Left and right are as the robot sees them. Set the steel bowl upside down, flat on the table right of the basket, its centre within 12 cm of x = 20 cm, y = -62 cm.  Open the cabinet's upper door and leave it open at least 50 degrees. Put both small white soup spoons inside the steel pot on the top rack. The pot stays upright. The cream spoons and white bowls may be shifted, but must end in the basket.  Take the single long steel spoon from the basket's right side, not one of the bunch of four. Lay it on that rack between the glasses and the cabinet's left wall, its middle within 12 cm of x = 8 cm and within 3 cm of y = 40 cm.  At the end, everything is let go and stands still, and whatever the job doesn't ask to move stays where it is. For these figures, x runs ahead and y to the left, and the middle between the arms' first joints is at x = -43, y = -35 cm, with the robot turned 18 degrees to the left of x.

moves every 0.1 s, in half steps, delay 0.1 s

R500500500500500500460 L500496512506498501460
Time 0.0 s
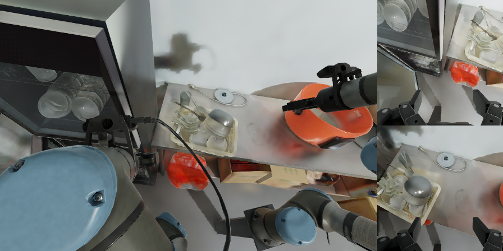C556 R610600345489587549598500521087 L470603289490588546598501520088

R500500500500500500460 L499492524511494504460
R500500500500500500460 L500490533515492505460
R500500500500500500460 L500492533515492505460
R500500500500500500460 L500492533515494505460
R500500500500500500466 L500492533515494505460
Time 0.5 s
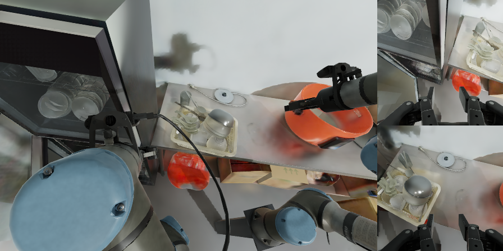C556 R610600345489587549598500521039 L470601294485583553597502524042

R500500500500500500479 L500490533515494505463
R500500500500500500494 L500492533515492505478
L499492535515492505493
L500492533515492505500
L500490533515494505500
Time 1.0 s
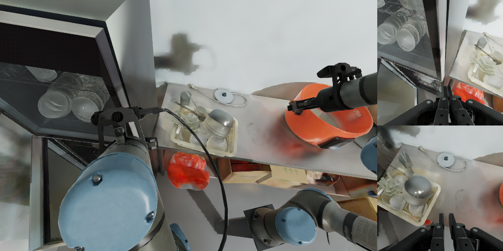C556 R610600345489587549598500521012 L470599302478575562595503530000

L502492533515494505500
L499492535515492505500
L500492533515492505500
L500490533515492505500
L500492533515494505500
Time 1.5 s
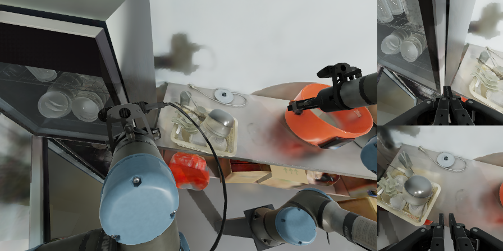C556 R610600345489587549598500521012 L470597309472567569594503535000

L500492533513494505500
L500492529513494505500
L501492527511494504500
L502494523511494504500
L500496522509496504500
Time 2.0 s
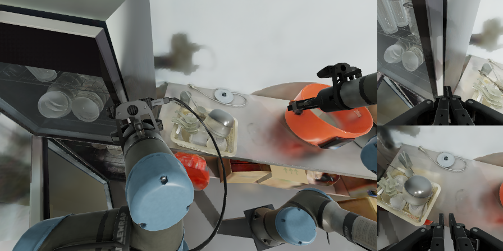C556 R610600345489587549598500521012 L470594316466557575591502540000

L501498516507496504500
L499498516506496501500
L501496515506496501500
L499496514508498502500
L502496513507498504500
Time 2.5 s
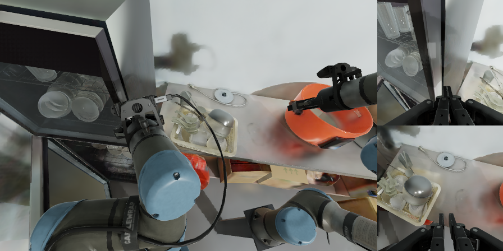C556 R610600345489587549598500521012 L470593320462552577590501543000

L500498512506498503500
L502498513504498503500
L500500510504498501500
L500498508
L500498508504498501500
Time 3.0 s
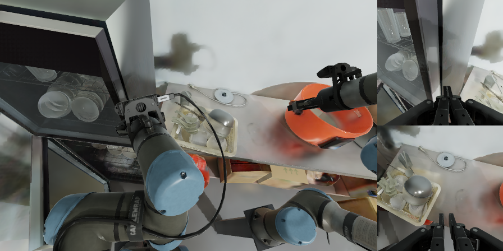C556 R610600345489587549598500521012 L470593322460548578589501545000

L501498506
L501498506504498501500
L499500506
L501500506504498501500
L501498506
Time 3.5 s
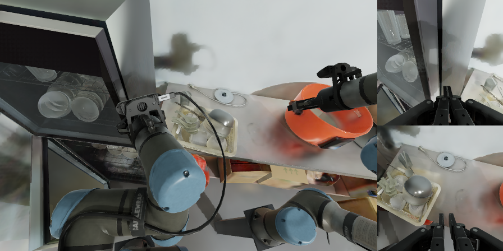C556 R610600345489587549598500521012 L470592323459546579589501546000

L501498506
L499498506502498500500
L501496506
L501496506504498501500
L501498506
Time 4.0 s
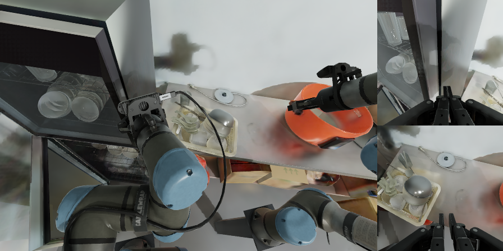C556 R610600345489587549598500521012 L470592325458544579588500547000

L501498506504500501500
L501500504
hold
hold
hold
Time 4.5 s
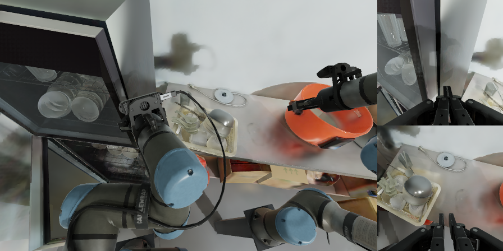C556 R610600345489587549598500521012 L470592326457543580588500547000

hold
L492500509
L484500519
L477498526
L484498519
L487498514
L487498514
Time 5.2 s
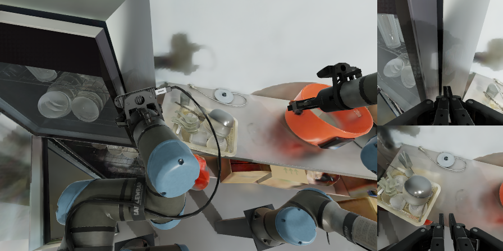C556 R610600345489587549598500521012 L467592329457543580588500547000

L485498515
L487498514
L492498509
L493498505
L495498503
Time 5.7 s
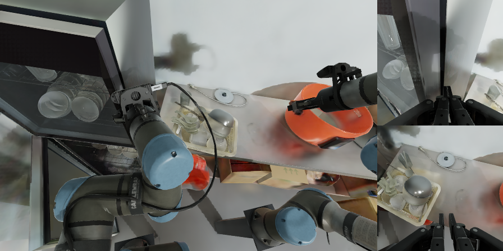C556 R610600345489587549598500521012 L464592332457543580588500547000

L496498501
L496498499
L495498495
L495498493502496502500
L494498489502494502500
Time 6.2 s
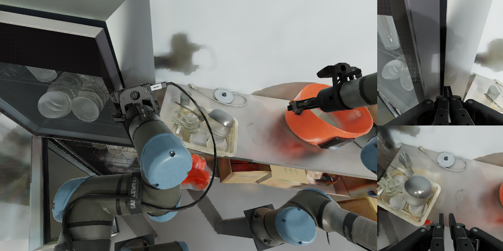C556 R610600345489587549598500521012 L464592332458543580588500547000

L494498487500486500500
L495500483500480500500
L494500476500470500500
L494498470500464500500
L492498466500464500500
